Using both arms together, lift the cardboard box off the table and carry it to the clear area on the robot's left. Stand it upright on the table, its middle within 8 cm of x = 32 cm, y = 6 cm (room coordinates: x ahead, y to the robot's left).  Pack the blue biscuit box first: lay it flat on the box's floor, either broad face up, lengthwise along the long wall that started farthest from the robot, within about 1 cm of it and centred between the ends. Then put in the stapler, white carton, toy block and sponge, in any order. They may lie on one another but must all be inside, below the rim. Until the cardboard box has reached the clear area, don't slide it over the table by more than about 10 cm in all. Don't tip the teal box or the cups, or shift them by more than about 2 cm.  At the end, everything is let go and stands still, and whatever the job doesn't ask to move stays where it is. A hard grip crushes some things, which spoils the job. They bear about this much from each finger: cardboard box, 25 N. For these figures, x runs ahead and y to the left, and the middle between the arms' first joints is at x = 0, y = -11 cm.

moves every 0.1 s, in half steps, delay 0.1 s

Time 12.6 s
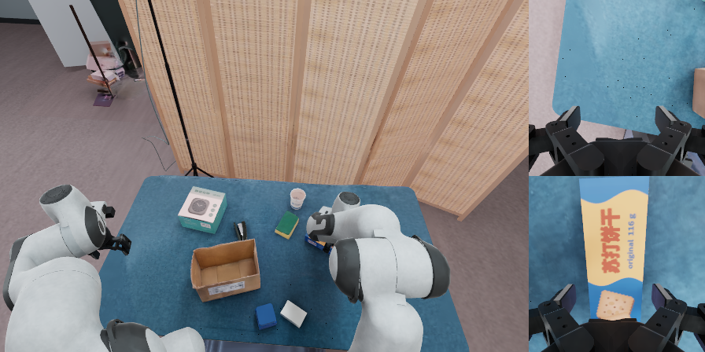C550 R575774387501600499555500583078e562633303 L378718346500600499599500516084e443619251

R498496500502500500460
R495470490502498500460
R492444481502498500460
R470404474502492502460
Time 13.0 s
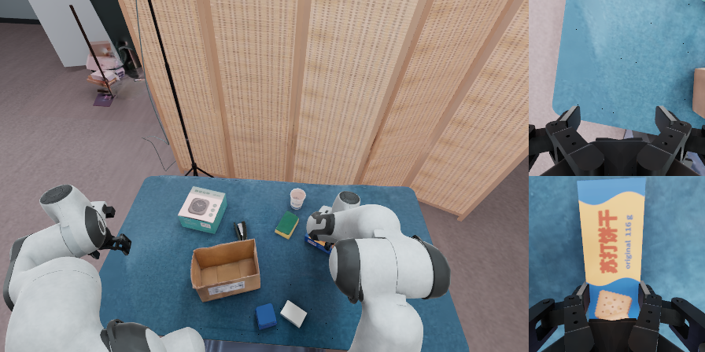C550 R575773387501600500555500583051e562632302 L378718346500600499599500516084e443619251

R447368466500488502460
R412350455500480504490
R387348445500474504490
R370360432502470502490
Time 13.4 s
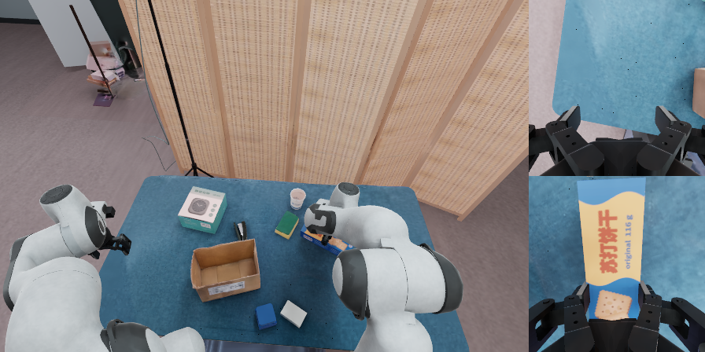C550 R564756386497600499549503587051e561626291 L378718346500600499599500516084e443619251

R364374424502468502490
R363386422502466502490
R366392424502466502490
R364398426502468504490
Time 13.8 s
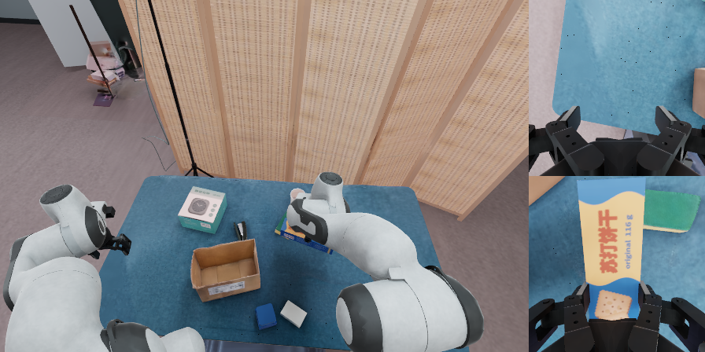C550 R544740380494600499535503594051e559621277 L378718346500600499599500516084e443619251

R362404429502468506490
R356414429503466508490
R352422431503466510490
R346432434503464510490
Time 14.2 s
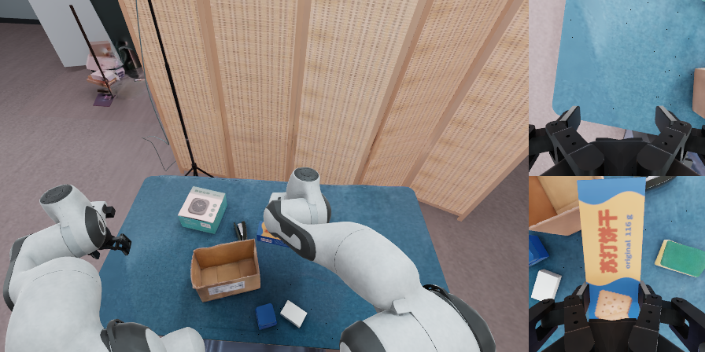C550 R517725369491600498515503599051e557619266 L378718346500600499599500516084e443619251

R343438438503464510490
R341442440503464508490
R341444442503464508490
R343456444503464510490
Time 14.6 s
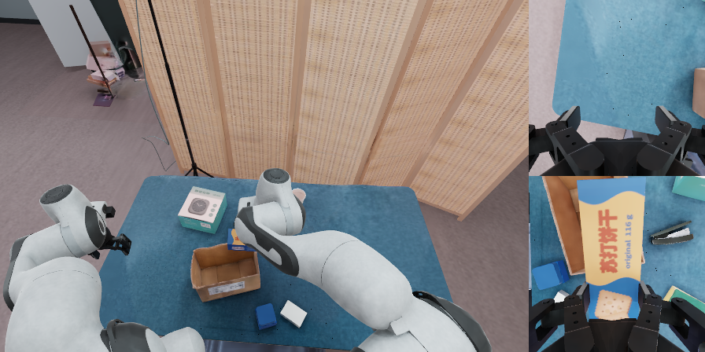C550 R495718361487599498498502600051e555618263 L378718346500600499599500516084e443619251

R346470450503466510490
R369516466501472508490
R388556485500478506490
R434574499498486504490
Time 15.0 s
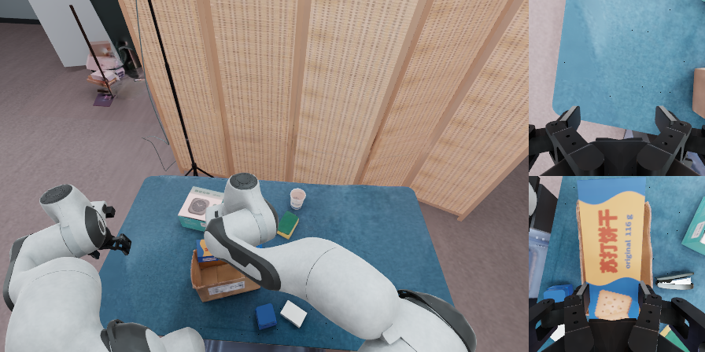C550 R470715351483598497479499598051e552619264 L378718346500600499599500516084e443620251

R468576505498494502490
R491550509
R497522508
R498502506
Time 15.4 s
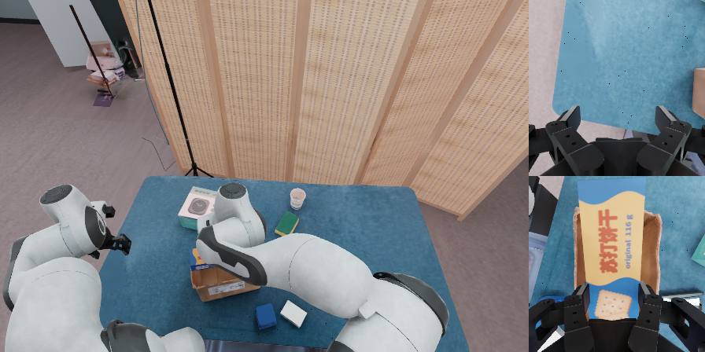C550 R467725351483598494476501597051e549620270 L378718346500600499599500516084e443620251

R500492504
R500490504
R500490504
R500492502
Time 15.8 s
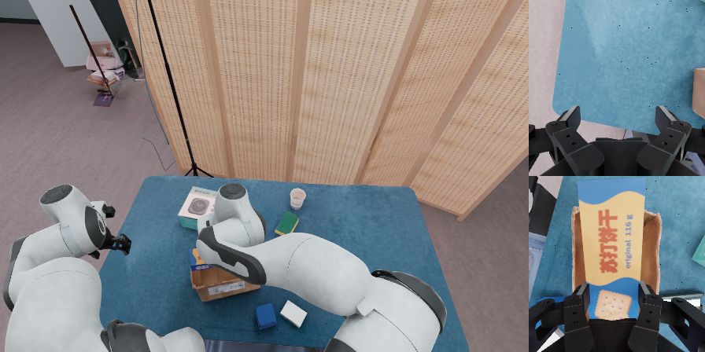C550 R466725352482598495476501597051e548620271 L378718346500600499599500516084e443620251

R502492500
R504494498
R504496498
R504498496
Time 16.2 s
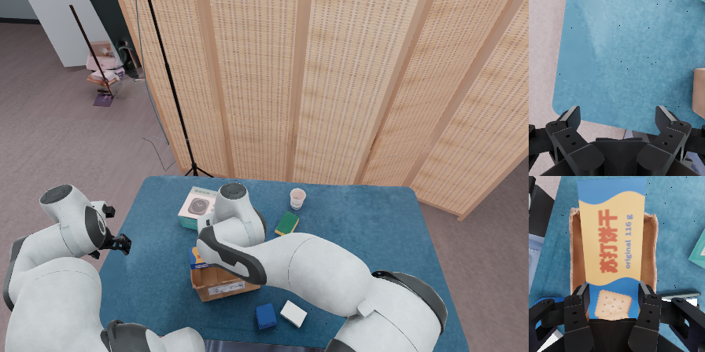C550 R466725353482598496476500597051e548620270 L378718346500600499599500516084e443620251

R504500496
R504502494
R504504496
R504504496
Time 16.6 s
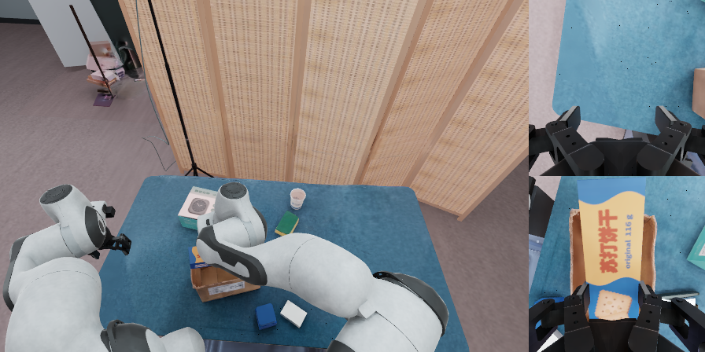C550 R466724353482598496476500597051e549620270 L378718346500600499599500516084e443620251

R504504496
R504502498
hold
hold
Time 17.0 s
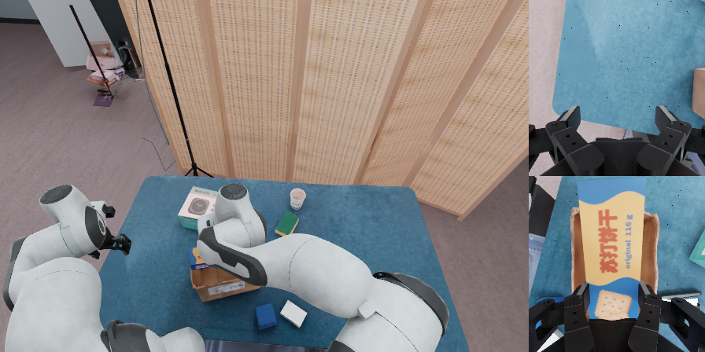C550 R467725352482598496476500597050e549620270 L378718346500600499599500516084e443620251

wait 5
R500522502500498500490
R500542504500496500490
R505558508
R507568511502496498490
R499580514503498486490
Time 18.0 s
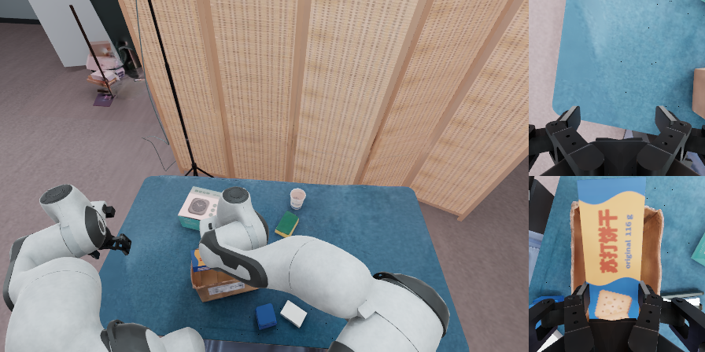C550 R468729351482598496475499597050e548620271 L378718346500600499599500516084e443620251

R491590515506498473490
R481602518507498467490
R469612516507500467490
R466620521506500477490
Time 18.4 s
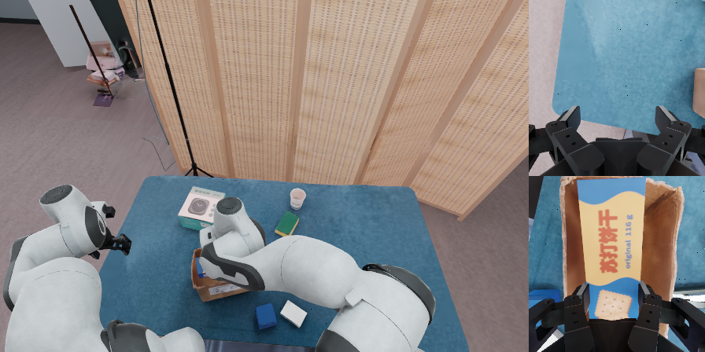C550 R470741350495600499474500596050e545622276 L379718346500600499599500516084e443620251

R468626527503500488490
R476624530504502494490
R484622531
R488608529
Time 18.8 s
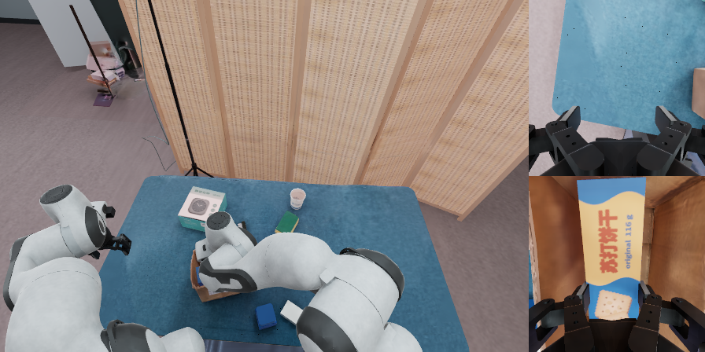C550 R468756350498600500474500596050e539626285 L379718346500600499599500516084e443620251

R488596525
R486574523
R484556521
R485536517504500496514
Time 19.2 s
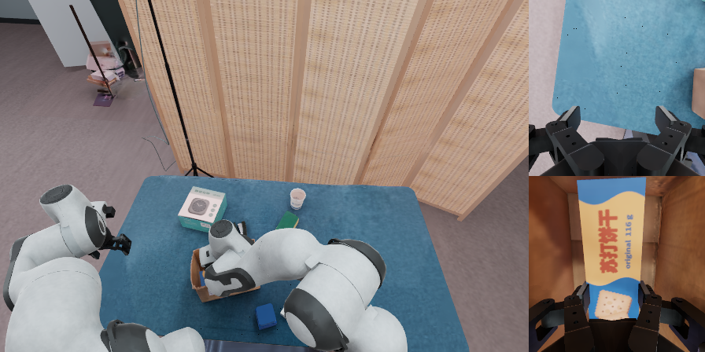C550 R468768351499600499474500597050e535631292 L379718346500600499599500516084e443620251

R489520513504500496514
R491514513504500496514
R491510511504500496512
R498480504
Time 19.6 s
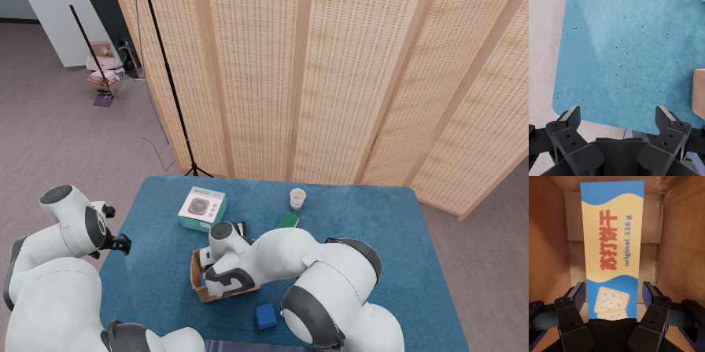C550 R468770351499600499474500597064e535631293 L379718346500600499599500516084e443620251

R506448498
R506440496502516496461
R507442491500534496461
R503464490498570496461
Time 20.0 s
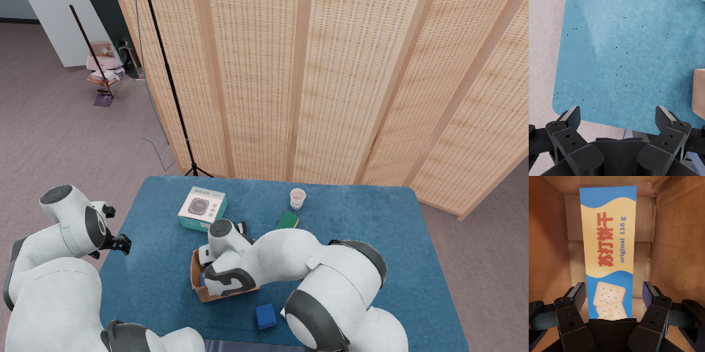C550 R468765352499600501477499597057e536630291 L379718346500600499599500516084e443620251

R499486488496600496476
R497504484492622495491
R498512480489630493500
R503514468483628487500
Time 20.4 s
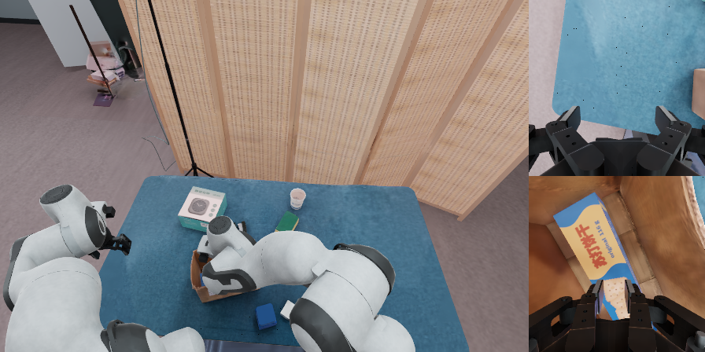C550 R468761351499600500535500594026e537628287 L379718346500600499599500516084e443620251

R507514457476624482500
R508510451474618478500
R506508451474612476500
R497518468478590478500
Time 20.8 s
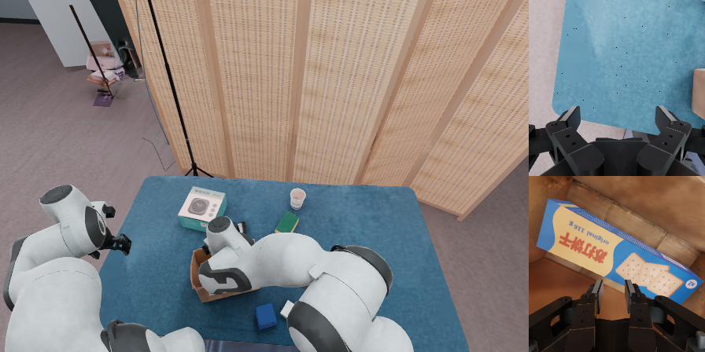C550 R470762344503599489580504560026e536628286 L379718346500600499599500516084e443620251

R490530481482570479500
R486554501493544487500
R481578518499524492500
R479572540512512499500
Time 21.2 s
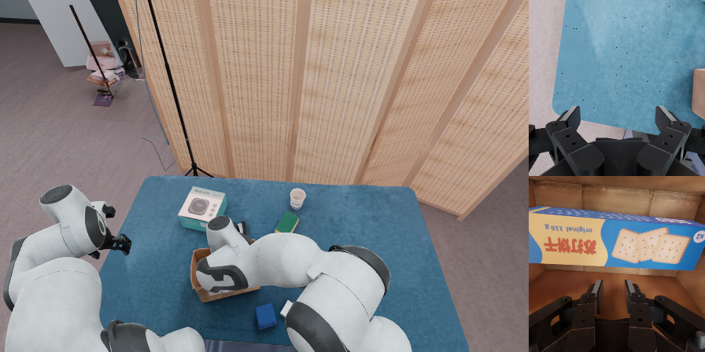C550 R471765341505598481596501529026e535629287 L379718346500600499599500516084e443620251

R478556558524508504500
R479538566526504502500
R483524566526502500500
R488518547518502499500
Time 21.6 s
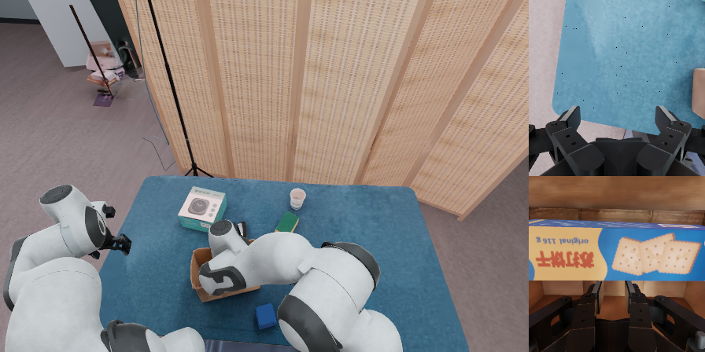C550 R469769347501599490596502526026e532631290 L379718346500600499599500516084e443620251

R490520531512500497500
R493522519506500496500
R495524514506500494500
R495524514504500494500
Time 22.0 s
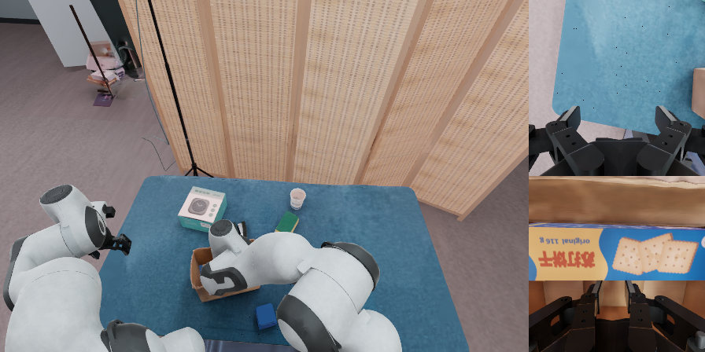C550 R468769350500600494597502526026e532631290 L379718346500600499599500516084e443620251

R495524514504500494500
R495522514
R493518515
R493510513
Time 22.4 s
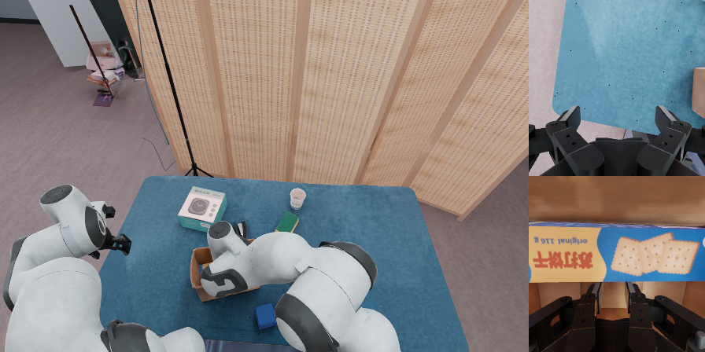C550 R468771350502600496597499526026e531632291 L378718346500600499599500516084e443620251

R493504511
R496498506
R498494502
R502494498
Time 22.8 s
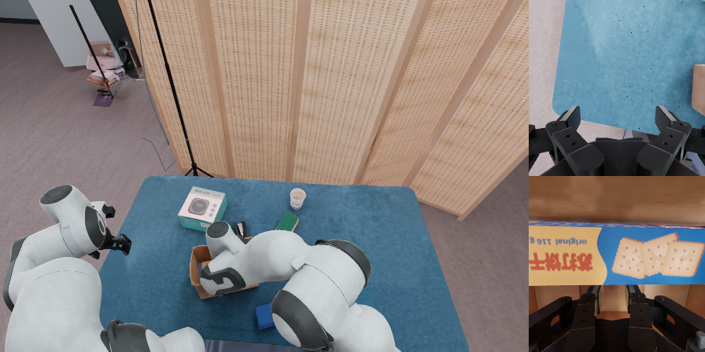C550 R467772352502600496597499526026e530633293 L378718346500600499599500516084e443620251

R504494496
R504494494
R504496494
R504496494
R504496494
R504496494
R504496494
R507480485
R510466475
R512442475
R512422475
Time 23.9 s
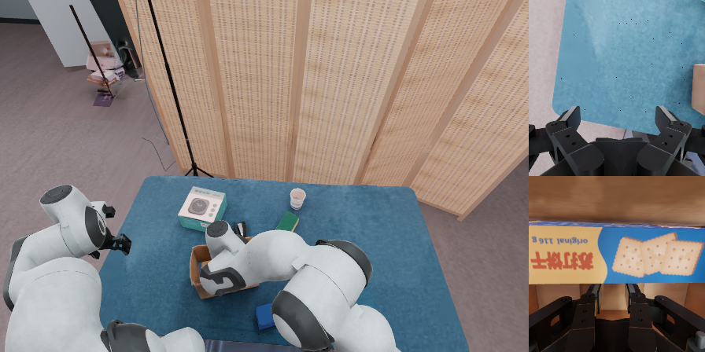C550 R467770352502600496596499526026e531632291 L378718346500600499599500516084e443620251

R514392477
R514370477
R518356475
R522350472498500502500
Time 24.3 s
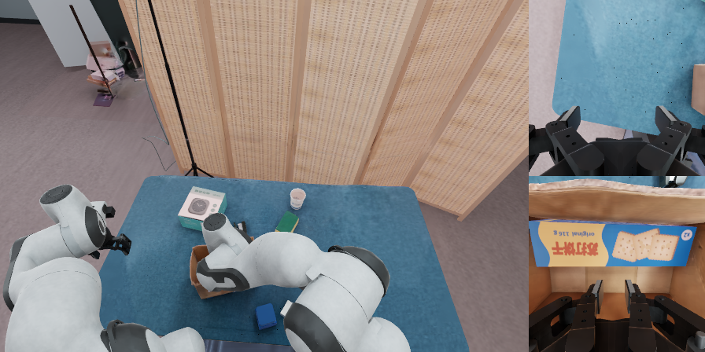C550 R468757351504600497596497527026e536627285 L378718346500600499599500516084e443620251

R541360463496492500500
R559372453494486500500
R563416455492480501540
R563454455490480501540
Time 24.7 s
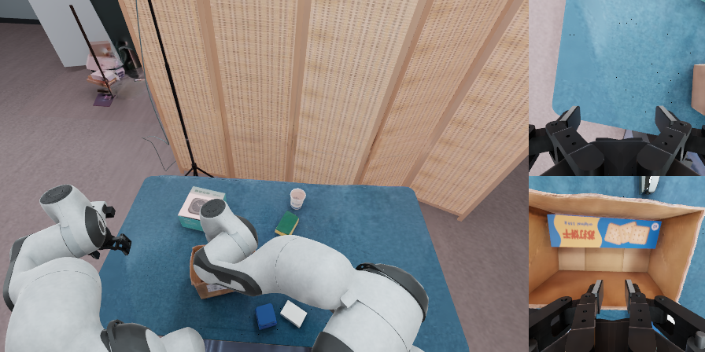C550 R473735349506600498595495530026e545621273 L378718346500600499599500516084e443620251

R563490455490478501540
R562510453488476499540
R588530441486468497530
R615540429484462495518
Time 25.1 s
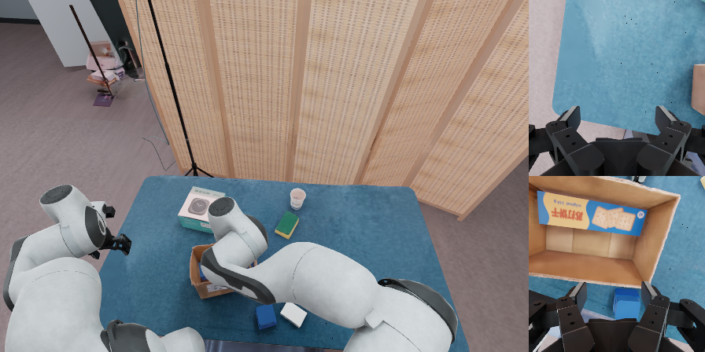C550 R483732344510599495591493542074e552619265 L378718346500600499599500516084e443620251

R638556419484456495506
R652566416484454495500
R654576416486454495500
R650584420488452497500
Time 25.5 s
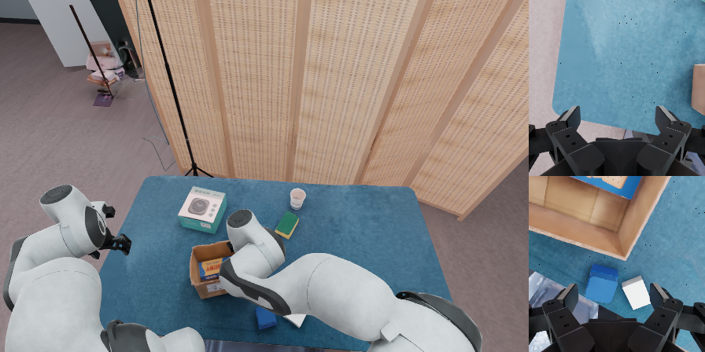C550 R501740334517598489581493558080e556618261 L378718346500600499599500516084e443620251

R644590422488454499500
R641594425486454499500
R621594434488460499500
R604594446488464501500
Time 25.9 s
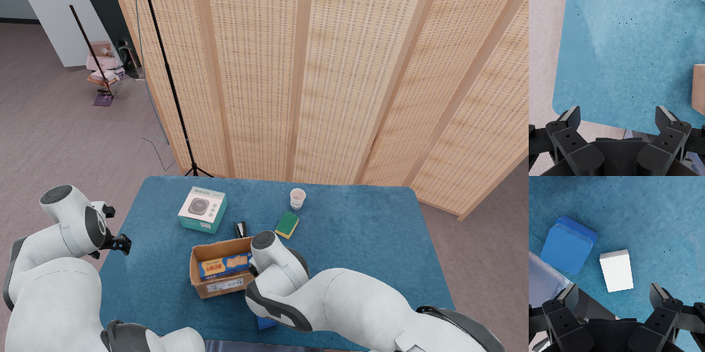C550 R525755322525596485564496576080e561618257 L378718346500600499599500516084e443620251

R571578458492474503500
R545564466494482504500
R523544482496490504500
R509530493496494504500
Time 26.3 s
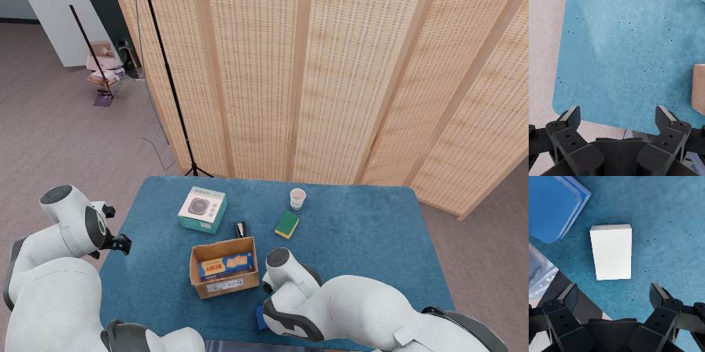C550 R534764316527595485557497582080e561618257 L378718346500600499599500516084e443620251

R506520502498494504500
R504516504498496504500
R504514504498496504500
R504514502
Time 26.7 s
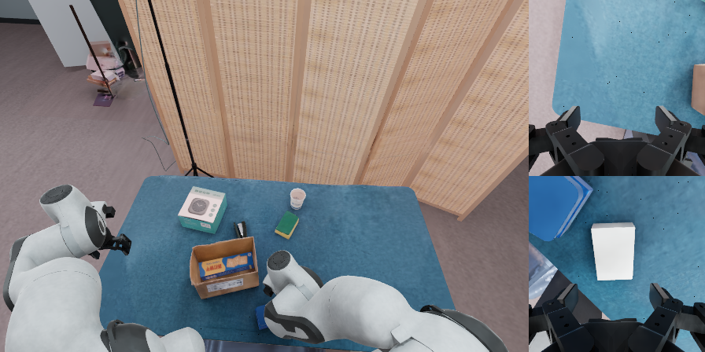C550 R534765316526595485556497583080e561618258 L378718346500600499599500516084e443620251

R506514500
R504512500
R502508498
hold
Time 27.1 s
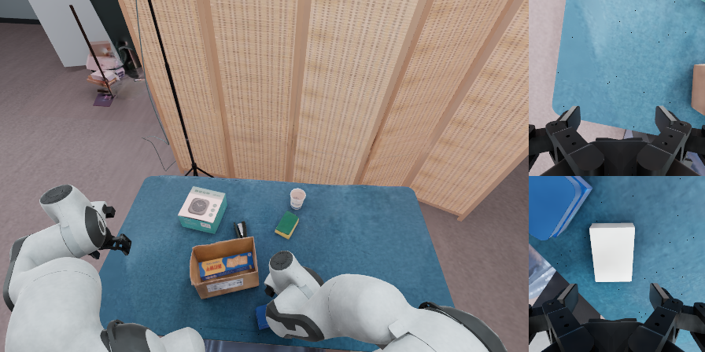C550 R535767316525596485555499583080e560618259 L378718346500600499599500516084e443620251

hold
R498496500
R498496500
R498496500
R498496500
R498496500
R498496500
R498496500
R498496500
R496520500
R496544498
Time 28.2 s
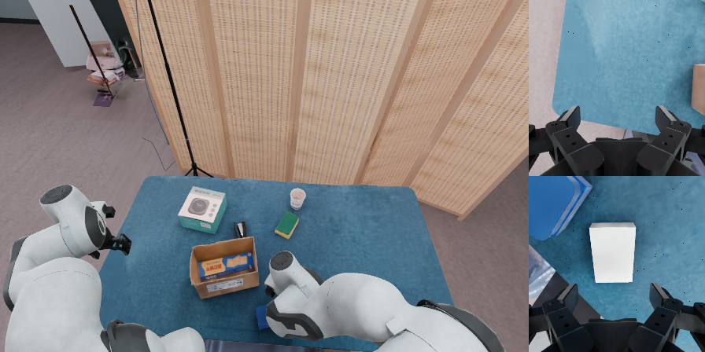C550 R535767316525596485555499583080e559618261 L378718346500600499599500516084e443620251

R498564498
R502580496
R504578498496502494500
R504570500496502494500
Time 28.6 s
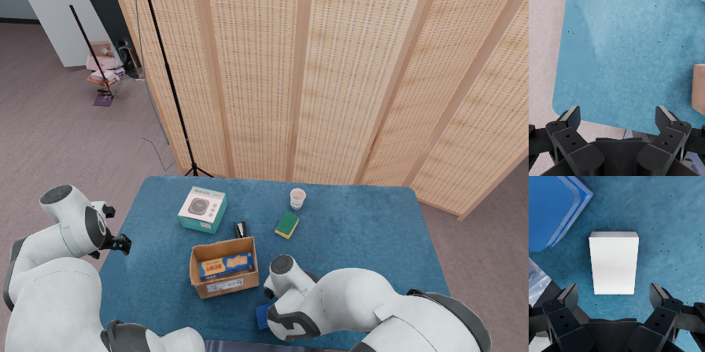C550 R534774316523596486554499584080e556619267 L378718346500600499599500516084e443620251

R504548502498504494500
R502528506500504496500
R503514508500504496460
R503506508502504496460
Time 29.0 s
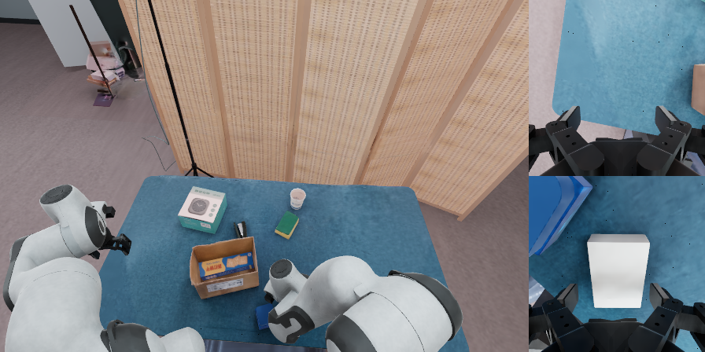C550 R534779315524596484554500584080e552620274 L378718346500600499599500516084e443620251

R502504506502504496460
R504504504502504496460
R508476495500502496460
R511448487500502496460
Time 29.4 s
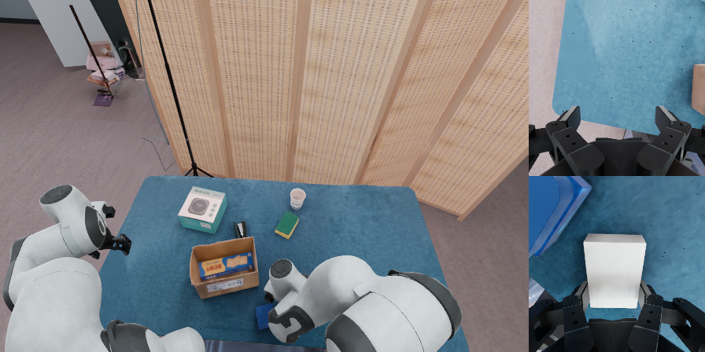C550 R534779315524596484554500584052e553620272 L378718346500600499599500516084e443620251

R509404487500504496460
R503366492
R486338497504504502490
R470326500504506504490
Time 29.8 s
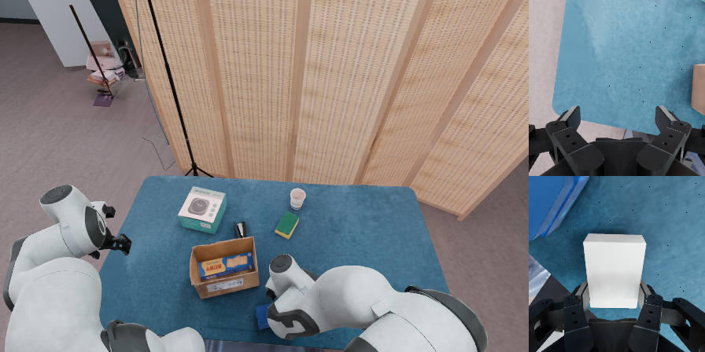C550 R536769315527595483555500584052e558619263 L378718346500600499599500516084e443620251

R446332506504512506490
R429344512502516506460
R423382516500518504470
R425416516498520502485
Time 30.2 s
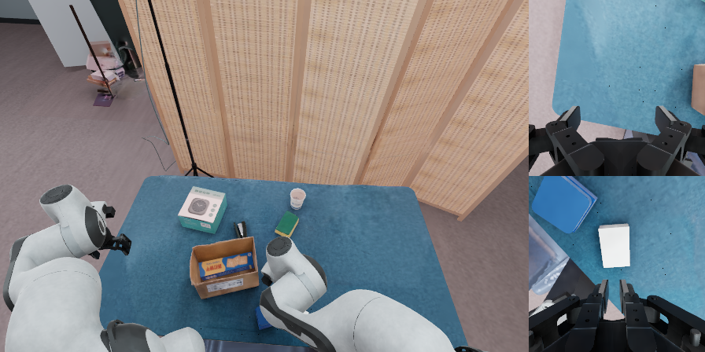C550 R530745318524596486559498581009e570619243 L378718346500600499599500516084e443620251

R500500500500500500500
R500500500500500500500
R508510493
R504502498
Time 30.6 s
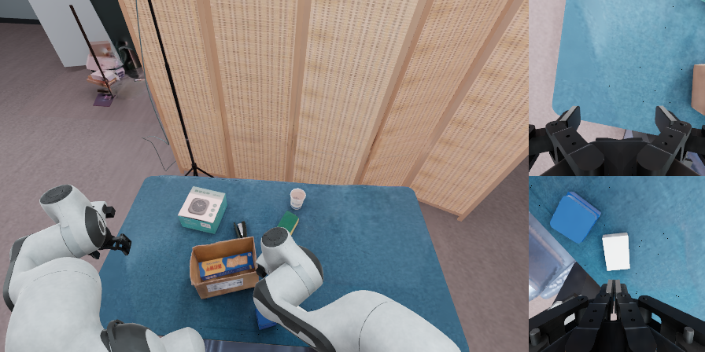C550 R526739320522597486560497580002e571620241 L378718346500600499599500516084e443620251

hold
hold
R510524497500498498540
R520546494498496498540
R531576490498492498540
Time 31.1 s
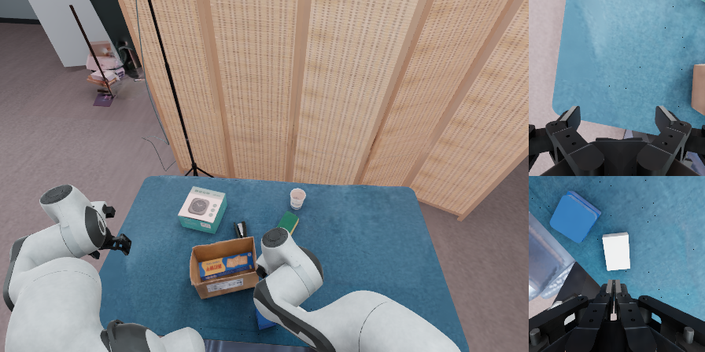C550 R526740320522597487560497580014e570620242 L378718346500600499599500516084e443620251

R543600487496490496540
R547612484494490494540
R545618484491490493540
R537616489491492493531
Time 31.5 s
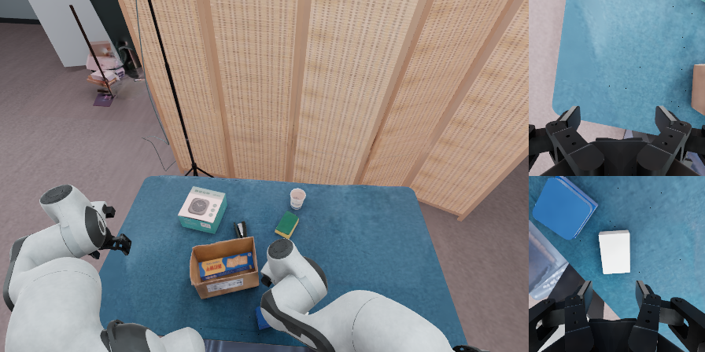C550 R531751318522597487557498582055e568619245 L378718346500600499599500516084e443620251

R530614496494492494519
R520610500494494494507
R516608503494496496500
R510598501496500496500
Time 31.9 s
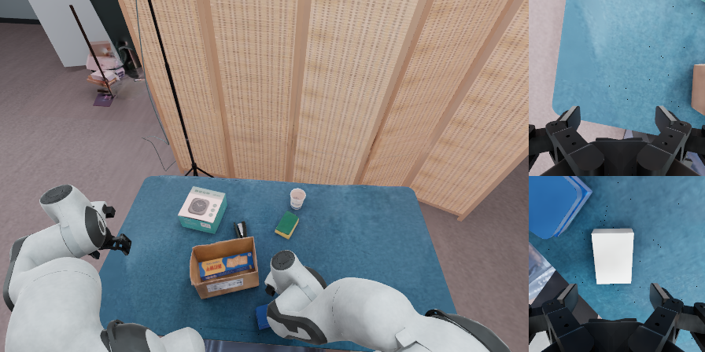C550 R535766317524596487553498585080e561618258 L378718346500600499599500516084e443620251

R508590501496502496500
R508568495498504494500
R509550491498504494500
R506530498
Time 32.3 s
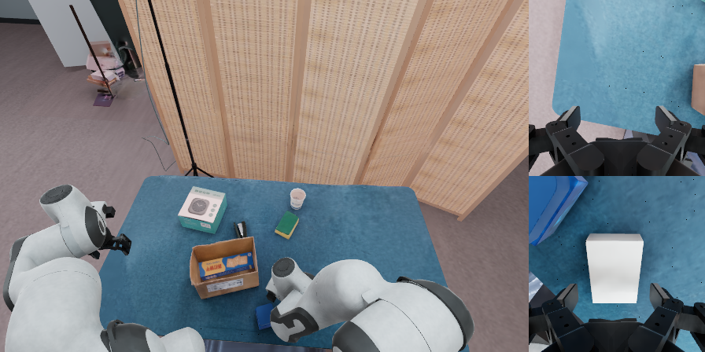C550 R536778315524596485552500585080e554620272 L378718346500600499599500516084e443620251

R504516504
R503510508
R503508508
R503508508
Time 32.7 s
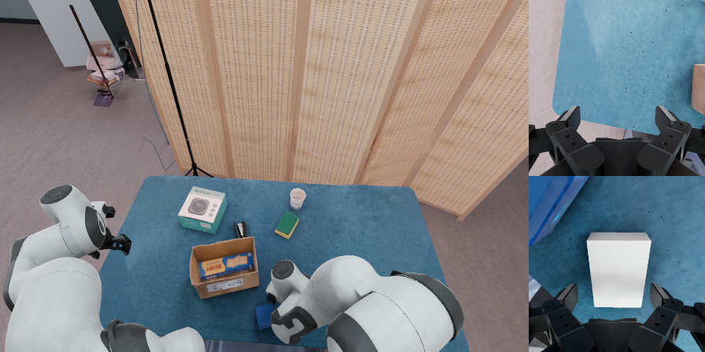C550 R536779314525596485552500585080e553620274 L378718346500600499599500516084e443620251

R503508508
R503508508
R500508506
R500508502
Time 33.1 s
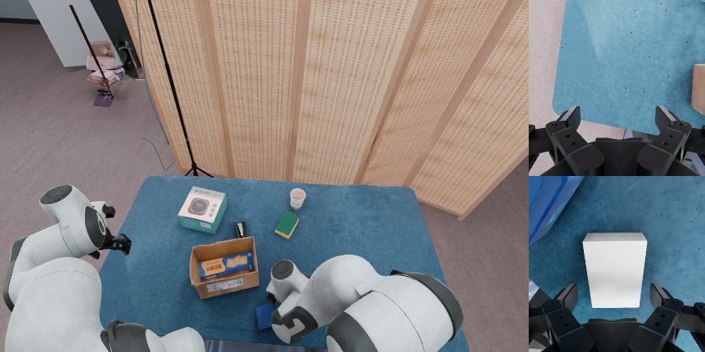C550 R537780315526596485553499585080e552620275 L378718346500600499599500516084e443620251

R500506500
hold
hold
hold
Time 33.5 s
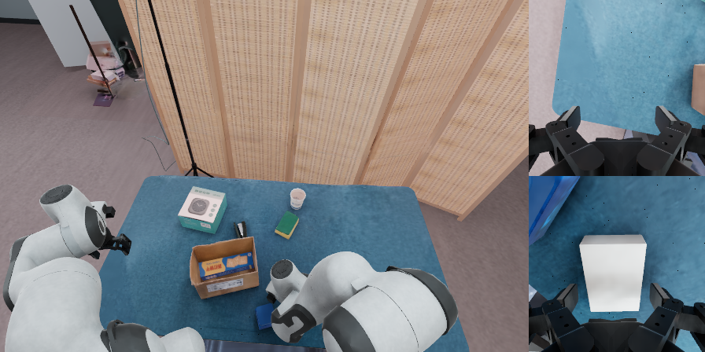C550 R537781315526595484554499584080e552621277 L378718346500600499599500516084e443620251

hold
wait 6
R500496500500500502460
R500496500500500502460
R500496500500500500460
